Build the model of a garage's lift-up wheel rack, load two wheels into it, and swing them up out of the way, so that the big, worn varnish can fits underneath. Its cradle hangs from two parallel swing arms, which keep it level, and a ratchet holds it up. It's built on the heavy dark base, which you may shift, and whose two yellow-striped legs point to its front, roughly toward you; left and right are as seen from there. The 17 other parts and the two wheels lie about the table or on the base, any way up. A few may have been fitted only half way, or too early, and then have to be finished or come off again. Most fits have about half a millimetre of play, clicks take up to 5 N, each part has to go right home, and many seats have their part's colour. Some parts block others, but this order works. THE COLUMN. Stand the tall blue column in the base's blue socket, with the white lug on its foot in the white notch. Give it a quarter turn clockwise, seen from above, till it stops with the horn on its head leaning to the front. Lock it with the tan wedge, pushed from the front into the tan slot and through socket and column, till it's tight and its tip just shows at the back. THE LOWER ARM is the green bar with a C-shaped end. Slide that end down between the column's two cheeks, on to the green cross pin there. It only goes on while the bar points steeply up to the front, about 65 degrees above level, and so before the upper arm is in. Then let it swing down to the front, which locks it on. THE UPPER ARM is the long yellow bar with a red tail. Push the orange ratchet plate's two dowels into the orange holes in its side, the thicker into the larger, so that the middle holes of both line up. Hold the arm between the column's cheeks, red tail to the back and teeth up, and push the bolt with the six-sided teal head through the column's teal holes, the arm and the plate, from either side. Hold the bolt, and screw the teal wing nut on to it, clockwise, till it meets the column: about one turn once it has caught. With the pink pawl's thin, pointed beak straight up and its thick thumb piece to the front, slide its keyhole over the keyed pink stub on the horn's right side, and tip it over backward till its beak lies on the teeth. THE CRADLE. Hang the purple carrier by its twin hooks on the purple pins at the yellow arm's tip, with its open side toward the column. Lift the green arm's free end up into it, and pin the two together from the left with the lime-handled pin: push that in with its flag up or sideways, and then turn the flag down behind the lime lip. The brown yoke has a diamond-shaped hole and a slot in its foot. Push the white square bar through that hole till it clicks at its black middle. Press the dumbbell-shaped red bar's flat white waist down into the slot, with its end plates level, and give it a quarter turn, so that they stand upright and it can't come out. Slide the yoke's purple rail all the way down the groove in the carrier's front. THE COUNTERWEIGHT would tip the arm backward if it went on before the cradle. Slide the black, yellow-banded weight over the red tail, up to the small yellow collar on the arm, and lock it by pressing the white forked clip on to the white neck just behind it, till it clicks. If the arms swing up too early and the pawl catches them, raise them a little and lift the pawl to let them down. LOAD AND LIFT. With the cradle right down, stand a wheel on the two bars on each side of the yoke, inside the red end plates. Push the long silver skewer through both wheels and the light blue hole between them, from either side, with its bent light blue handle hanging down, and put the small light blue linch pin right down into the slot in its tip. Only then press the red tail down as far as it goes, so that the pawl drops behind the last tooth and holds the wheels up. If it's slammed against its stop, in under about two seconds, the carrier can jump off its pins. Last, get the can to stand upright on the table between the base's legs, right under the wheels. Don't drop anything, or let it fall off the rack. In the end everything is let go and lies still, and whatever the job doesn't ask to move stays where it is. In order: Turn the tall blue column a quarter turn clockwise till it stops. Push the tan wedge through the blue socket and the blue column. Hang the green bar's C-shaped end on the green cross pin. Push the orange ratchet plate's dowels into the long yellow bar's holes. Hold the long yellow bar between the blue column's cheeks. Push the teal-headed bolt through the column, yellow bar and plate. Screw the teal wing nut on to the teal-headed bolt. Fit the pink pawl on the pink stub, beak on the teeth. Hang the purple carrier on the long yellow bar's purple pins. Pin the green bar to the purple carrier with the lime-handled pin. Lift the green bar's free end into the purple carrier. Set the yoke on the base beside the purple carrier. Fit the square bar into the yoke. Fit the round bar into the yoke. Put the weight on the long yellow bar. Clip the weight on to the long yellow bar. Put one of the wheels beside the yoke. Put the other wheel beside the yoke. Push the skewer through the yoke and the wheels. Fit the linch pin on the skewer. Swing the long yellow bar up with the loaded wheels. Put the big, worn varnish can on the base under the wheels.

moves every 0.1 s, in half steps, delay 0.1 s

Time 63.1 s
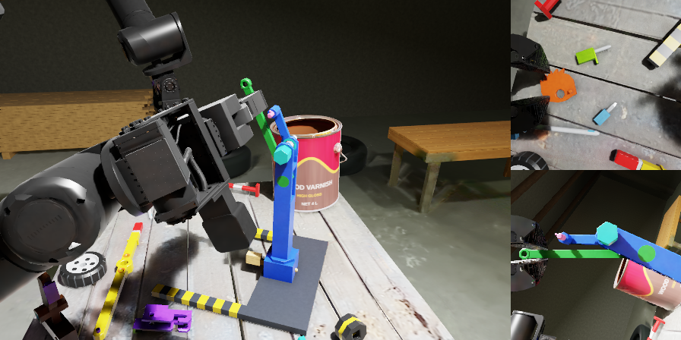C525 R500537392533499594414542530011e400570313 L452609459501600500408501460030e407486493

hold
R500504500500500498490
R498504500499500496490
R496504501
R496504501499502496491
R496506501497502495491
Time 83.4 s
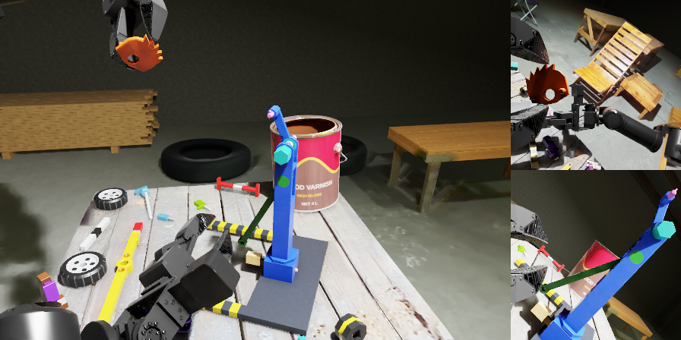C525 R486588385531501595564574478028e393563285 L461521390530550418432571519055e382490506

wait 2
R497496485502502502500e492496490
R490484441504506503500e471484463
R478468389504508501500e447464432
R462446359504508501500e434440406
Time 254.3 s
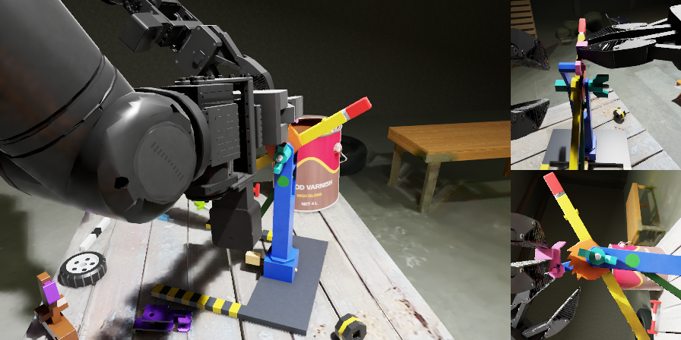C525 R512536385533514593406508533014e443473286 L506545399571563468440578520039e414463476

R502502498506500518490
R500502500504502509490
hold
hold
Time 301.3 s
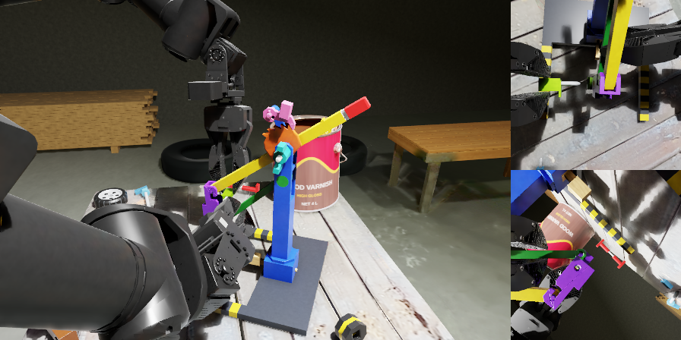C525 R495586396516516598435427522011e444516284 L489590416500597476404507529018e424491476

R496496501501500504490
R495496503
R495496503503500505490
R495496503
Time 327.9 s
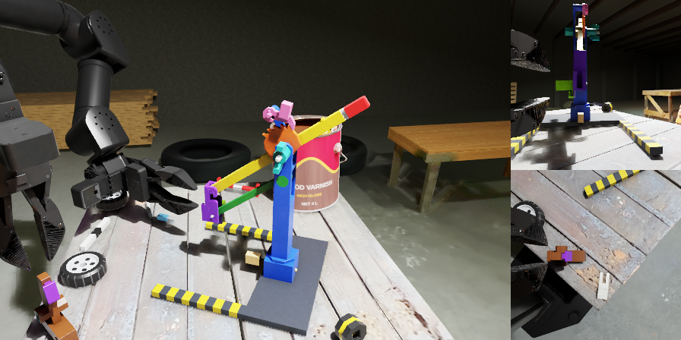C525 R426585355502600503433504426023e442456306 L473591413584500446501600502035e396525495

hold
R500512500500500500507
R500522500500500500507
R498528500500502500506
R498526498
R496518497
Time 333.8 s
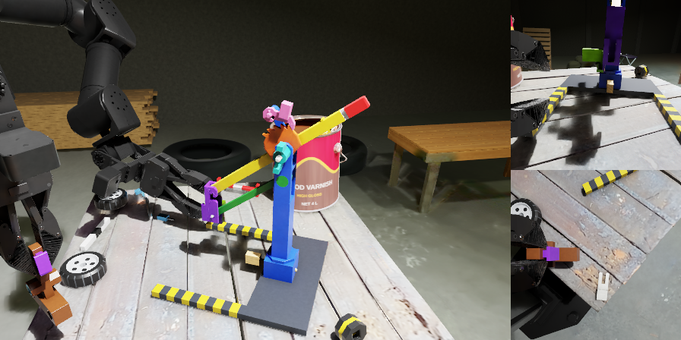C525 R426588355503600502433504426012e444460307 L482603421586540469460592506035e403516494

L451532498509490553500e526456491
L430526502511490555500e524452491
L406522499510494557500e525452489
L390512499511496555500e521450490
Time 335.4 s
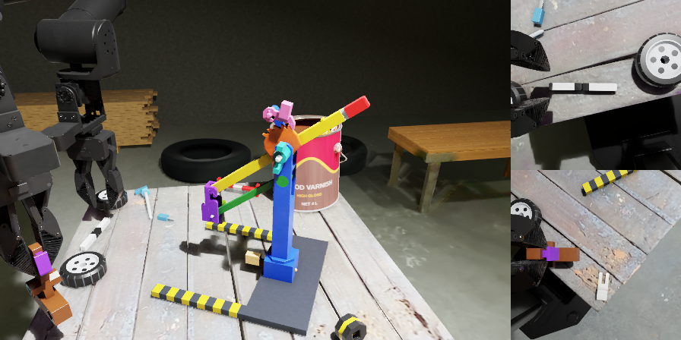C525 R426588355503600502433504426012e444460307 L418608431501600499401501511035e413491489

hold
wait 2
R502500509502498500490e499502494
R511502533505496503490e504508499
R523504566509492506490e511516508
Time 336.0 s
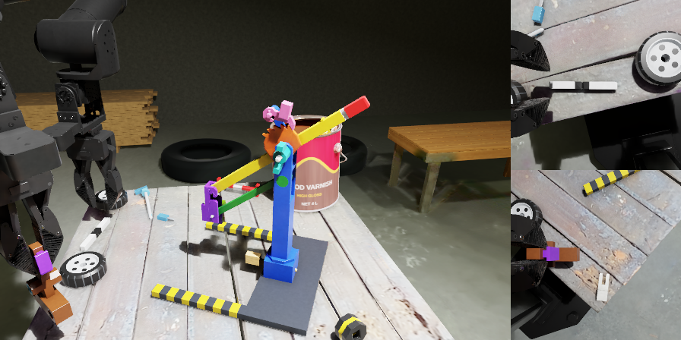C525 R426588356502600503434504425012e444460308 L418608431500600499401500511035e413491489

R537504594511490506490e518526520
R546504612511484506490e523534527
R554502622511480504490e526542532
R561500619509478504490e525546536
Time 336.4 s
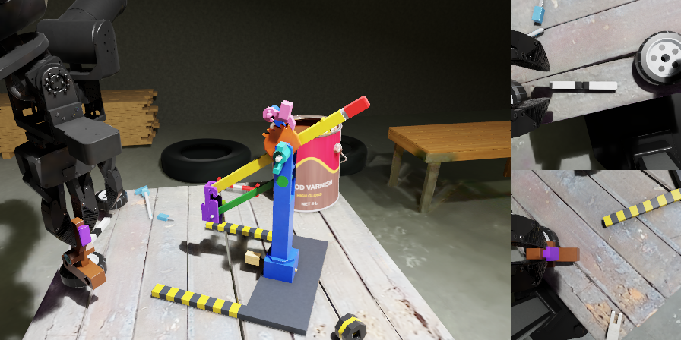C525 R433589375497599510442506419012e447465312 L418608431500600499401500512035e413491489

R567498610506476501490e523548536
R576496596501476496490e521552537
R576498577497478495490e519554537
R575500559493480492490e515552534
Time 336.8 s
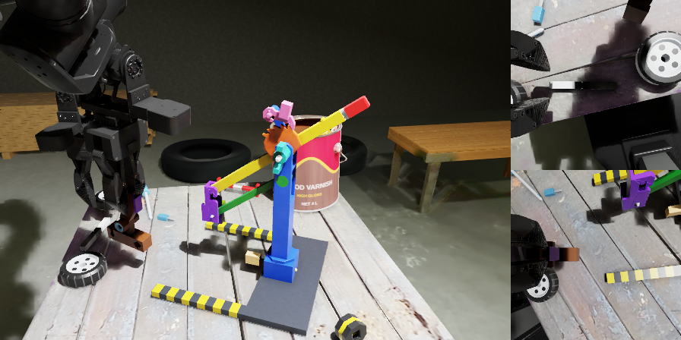C525 R447587396495599511458508410012e452474319 L418608431500600499401500512035e413491489

R573502540491484492490e512546529
R564502528491488492490e509540524
R552502515491492492490e506532520
R531504509495496495490e503520513
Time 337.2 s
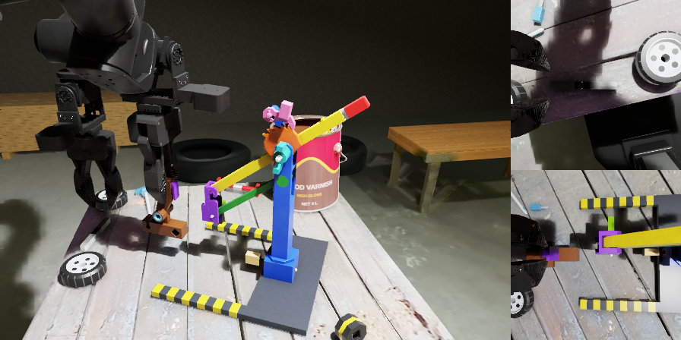C525 R461587403500600504469504405012e454482324 L418608431500600499401500512035e413491489

R511504504e501510506
hold
hold
hold
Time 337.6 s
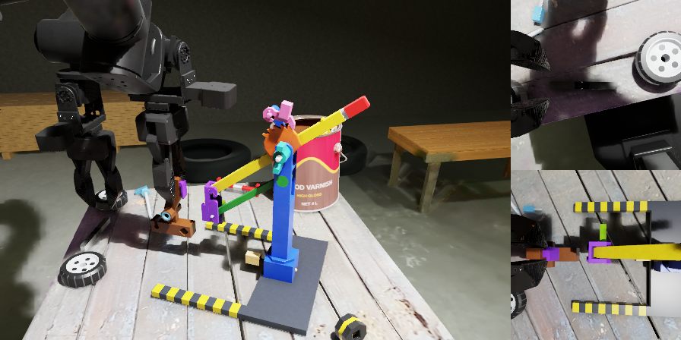C525 R463587404502600503471503404012e454483325 L418608431500600499401500512035e413491489

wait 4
R515500497e500502498
R543498489e502504492
R554498485498504500490e502504490
R535500487e501504494
R507502497
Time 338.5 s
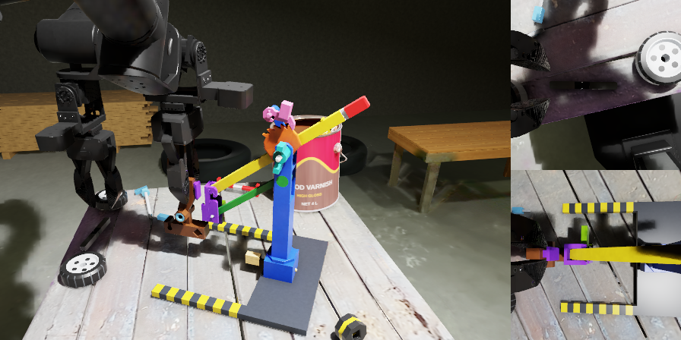C525 R470587402502600502469503405012e454484324 L418608431500600499401500512035e413491489

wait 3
R500502498
R502502498
R505502497
R507500497
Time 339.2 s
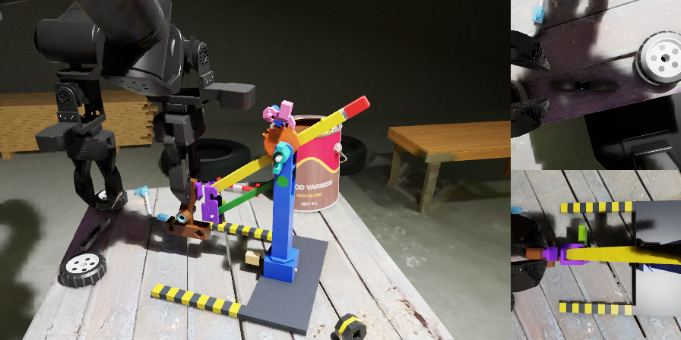C525 R470587402502600502470502405012e455485324 L418608431500600499401500512035e413491489

R505500497
R507500497
R507500497
R507500497e497490504
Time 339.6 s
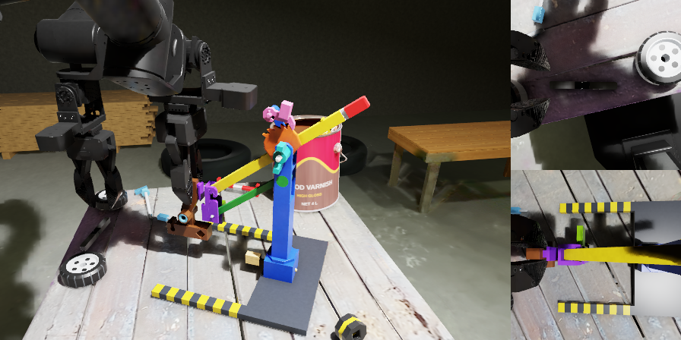C525 R471587402502600502470502405012e454485324 L418608431500600499401500512035e413491489

R505502497e497488504
R509498498
R509498498
R507498497
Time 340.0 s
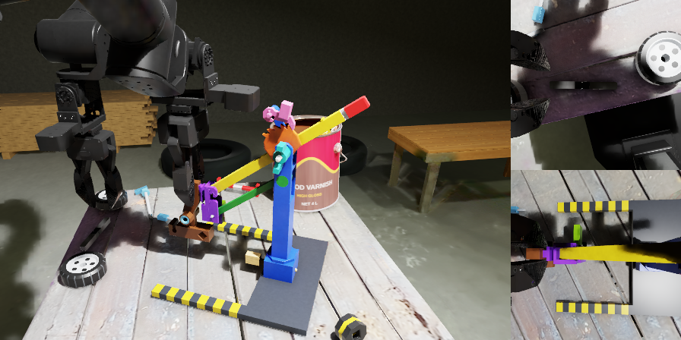C525 R472588401501600502469502405012e454484324 L418608431500600499401500512035e413491489

R507498497
R508498500
R506498499
R504498499
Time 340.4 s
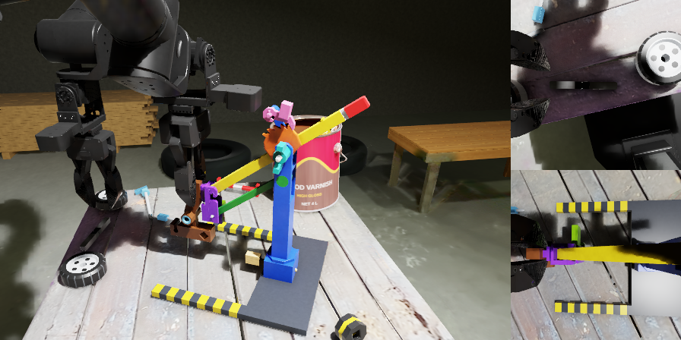C525 R473588401501600502469502405012e454484324 L418608431500600499401500512035e413491489

hold
hold
hold
R502498498
R502496498
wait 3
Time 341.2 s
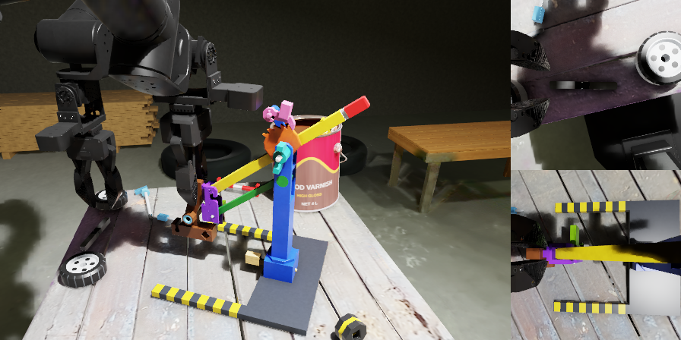C525 R473587401502600502469502405012e454483324 L418608431500600499401500512035e413491489

hold
R500502500
R500502502
R500504502
R500506502
R500508502
R500508500
R498508500
R498508502
R498510502
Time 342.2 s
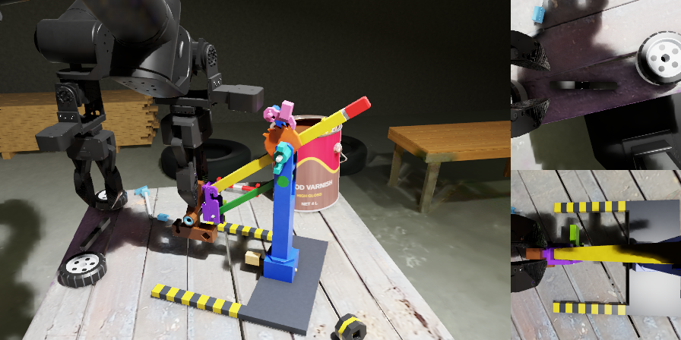C525 R474588401502600502469502405012e454484324 L418608431500600499401500512035e413491489

R498510502
R500508500
R500508500
R500508502
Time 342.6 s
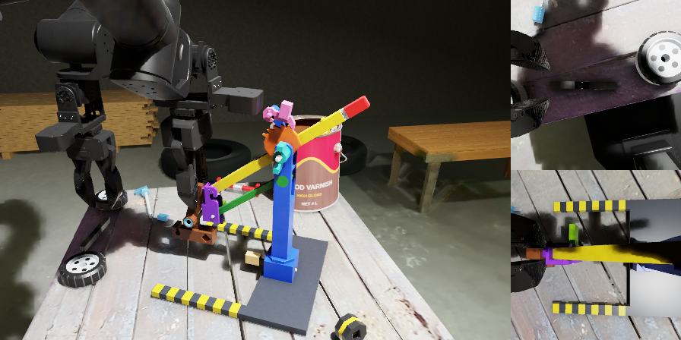C525 R473589401502600502469502405012e454484325 L418608431500600499401500512035e413491489

R498510502
R498510502
R498508500
R500508500
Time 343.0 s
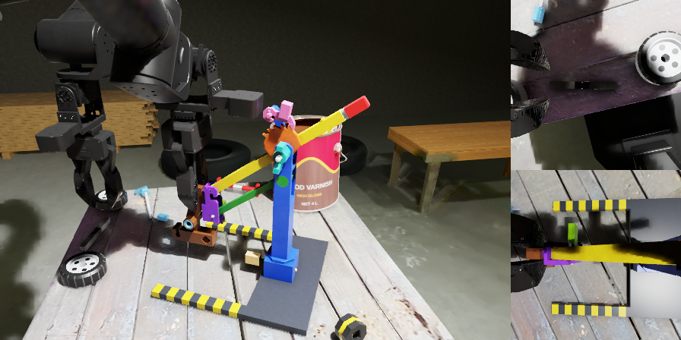C525 R473590401502600502469502405012e455485325 L418608431500600499401500512035e413491489

R500508502
R498510502
R498508502
R498508500
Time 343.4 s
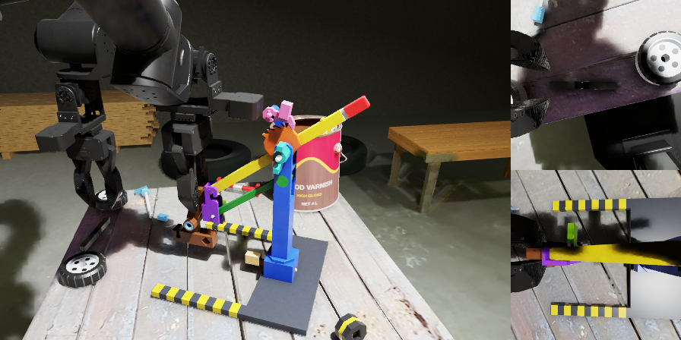C525 R473591401502600502469502405012e455485325 L418608431500600499401500512035e413491489

R500508502
R500510502
R498510502
R498510500
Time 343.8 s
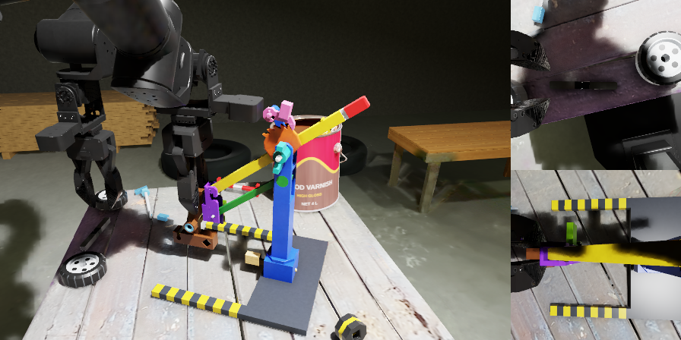C525 R474592401502600502469502405012e455486325 L418608431500600499401500512035e413491489

R498508500
R498508502
R500508502
R500510502
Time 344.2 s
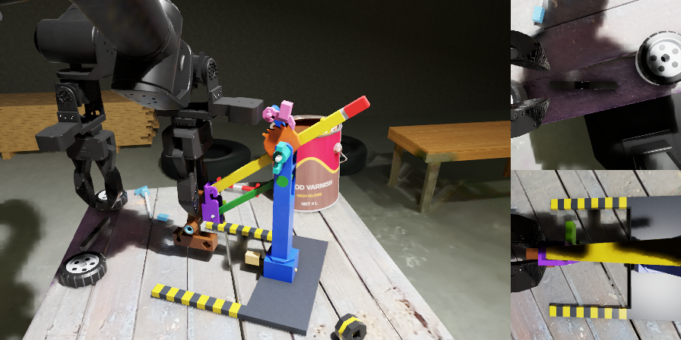C525 R473593401502600502469502405012e455487325 L418608431500600499401500512035e413491489

R498508500
R498508502
R498508502
R498510502
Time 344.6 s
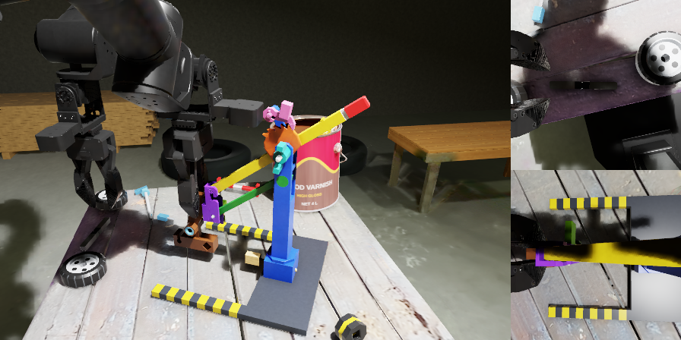C525 R474594401502600502469502405012e455487326 L418608431500600499401500512035e413491489

R498510500
R498508500
R498508502e499496506
R498508502
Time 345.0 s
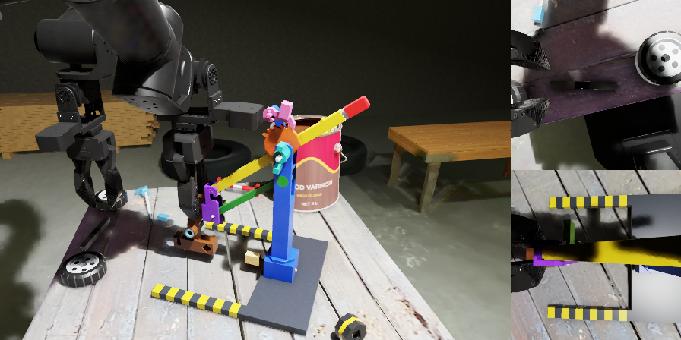C525 R473595401502600502469502405012e455488326 L418608431500600499401500512035e413491489

R500506500
R500504500
hold
hold
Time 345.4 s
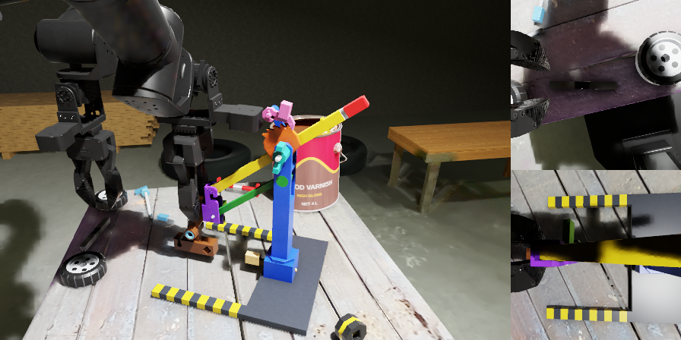C525 R474596401502600502469502405012e455487327 L418608431500600499401500512035e413491489

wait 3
L502502500e498502502
L504504499496496499500e485504513
L508506500489494502500e467506530
L508506500483492503500e448506544
L507504506481492502500e432508549
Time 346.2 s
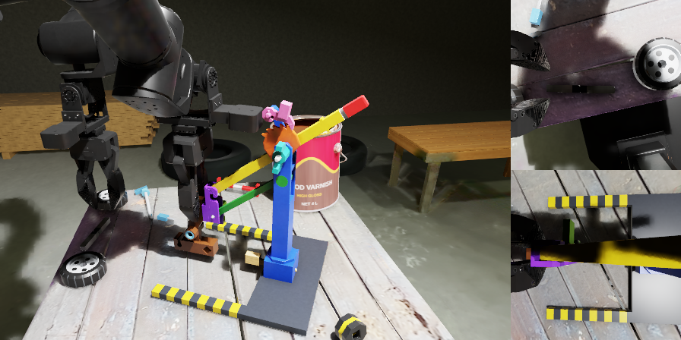C525 R474596401502600502469502405012e455487327 L419608430500600495401501510035e410492491

L505502507481494502500e424512549
L498500510483498503500e419516546
L492498511483502503500e418518542
L487498512485502501500e419518534
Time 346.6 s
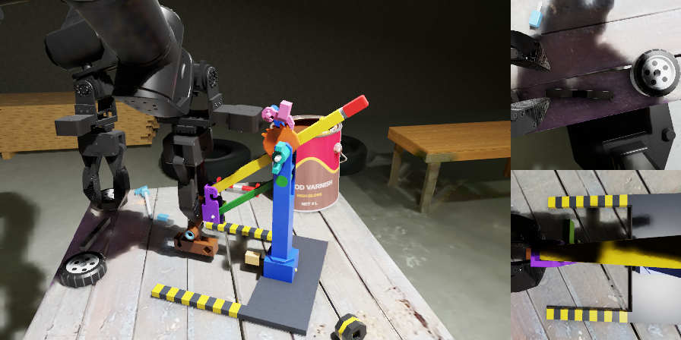C525 R474596401502600502469502405012e455487327 L421608431500598482400501508035e396494501

L485498513489502502500e429518526
L484498509493504503500e447516517
L491500506e467510509
L493500503e487504503
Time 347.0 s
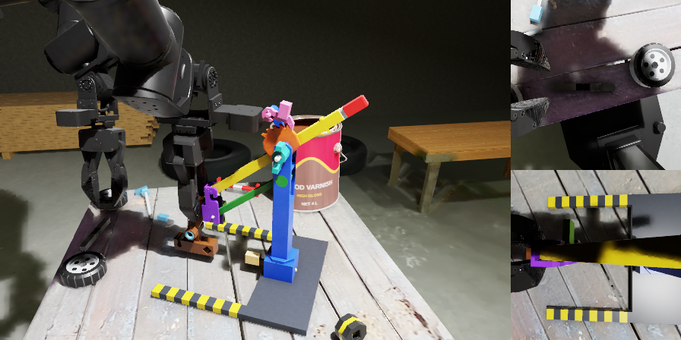C525 R474596401502600502469502405012e455487327 L418608433498597474401501511035e382497507

L496500499
hold
hold
hold
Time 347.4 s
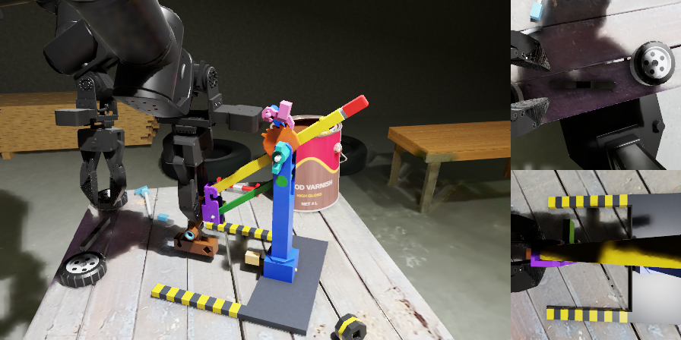C525 R474596401502600502469502405012e455487327 L418608434498597474401500511035e380498507

hold
L500504500500500500495
L500508498500500500495
L498510498
L498510498
L498510498
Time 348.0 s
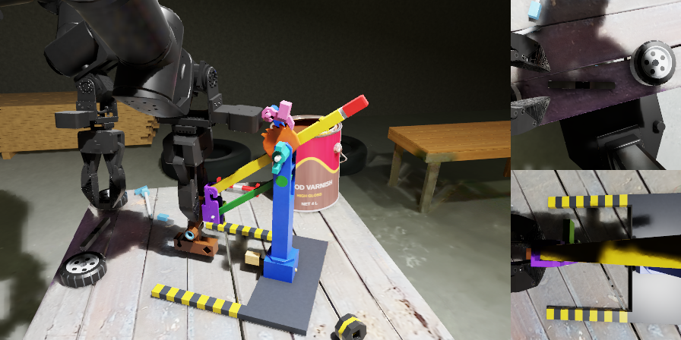C525 R474596401502600502469502405012e455487327 L418609433498597474401501511032e382498507

L498510498
L498506500
L500506500
L500508498
